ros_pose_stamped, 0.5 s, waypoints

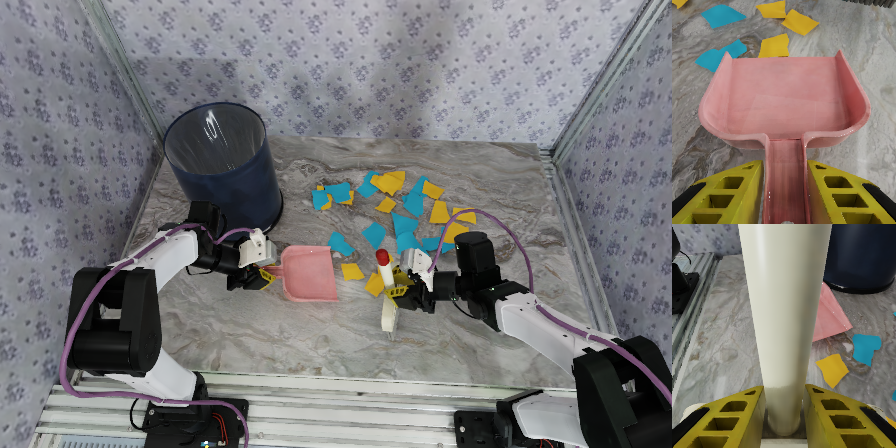R 243 -72 125, 13 91 -40, 99 -16 -3, 23. L 286 189 78, 12 -73 -68, -99 -17 2, 25. Camera -105 16 884, 55 3 -84, 5 -100 -1
right_pose: {position: {x: 0.2434, y: -0.0721, z: 0.1250}, orientation: {x: -0.642, y: -0.537, z: -0.408, w: 0.363}}
right_gripper: {position: 0.0234}
left_pose: {position: {x: 0.2856, y: 0.1887, z: 0.0779}, orientation: {x: 0.702, y: -0.587, z: 0.304, w: 0.265}}
left_gripper: {position: 0.0250}

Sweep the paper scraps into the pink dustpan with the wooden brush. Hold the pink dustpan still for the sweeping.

right_pose: {position: {x: 0.2465, y: -0.0707, z: 0.1294}, orientation: {x: -0.640, y: -0.538, z: -0.413, w: 0.361}}
right_gripper: {position: 0.0000}
left_pose: {position: {x: 0.2830, y: 0.1854, z: 0.0799}, orientation: {x: 0.698, y: -0.586, z: 0.306, w: 0.275}}
left_gripper: {position: 0.0000}
